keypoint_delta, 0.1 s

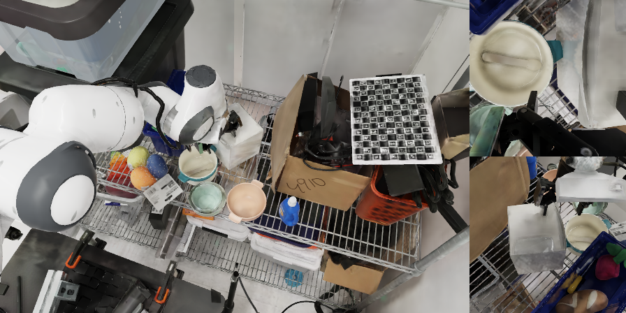R -36 908 638, 9 98 17, 81 -17 56, 88. Camera 1038, 1 84 54, 100 -1 0

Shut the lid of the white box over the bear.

R498501497494499495501500501
